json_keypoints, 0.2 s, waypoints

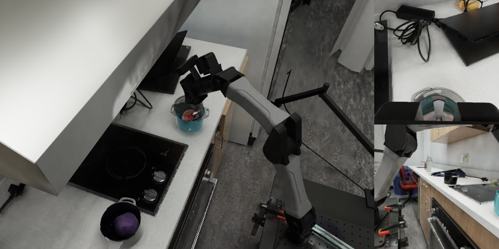R 541 -112 117, 75 0 -66, 1 -100 1, 9. Camera 68 515 883, 40 -52 -75, -79 -61 0
{"arm": {"points": [450.6, -112.9, 196.3, 541.0, -97.7, 117.4, 541.3, -126.9, 117.6]}}

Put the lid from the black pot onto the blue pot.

{"arm": {"points": [445.7, -111.1, 191.0, 531.8, -99.4, 107.7, 532.0, -119.4, 107.5]}}
